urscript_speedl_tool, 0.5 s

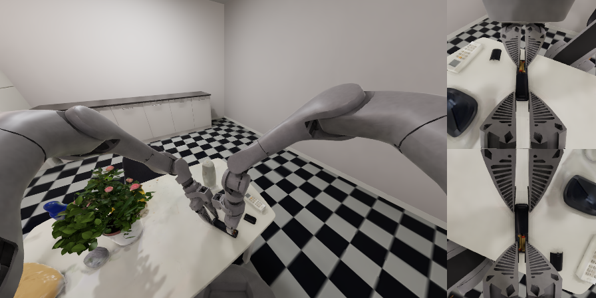R 39 652 299, 0 100 0, 48 0 88, 17. L -52 658 349, 47 84 -26, -47 0 -88, 34. Base. Camera 678, 0 54 84, 100 0 0

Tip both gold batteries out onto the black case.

speedl(in_tool([0.000, -0.002, -0.001, 0.00, 0.00, 0.00]), a=5) # right
rq_move(235) # right
speedl(in_tool([0.000, 0.000, 0.000, 0.00, 0.00, 0.00]), a=5) # left
rq_move(204) # left
set_base([0.000, 0.000, 0.000])
